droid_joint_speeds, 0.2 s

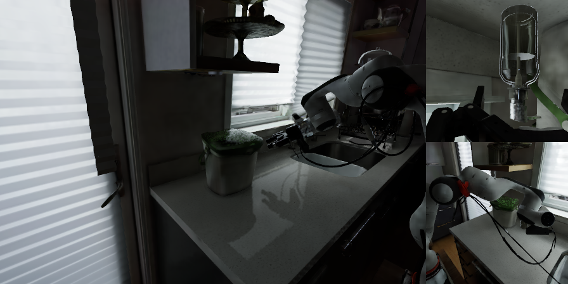R joints -28 25 -6 -98 73 113 -117, 689 -220 404, 63 61 -48, -70 72 1, 84. Camera 50 610 720, 76 -58 -29, -60 -80 2

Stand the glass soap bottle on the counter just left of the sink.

[0.00, -0.01, 0.00, -0.01, 0.00, 0.00, 0.01, 0.01]
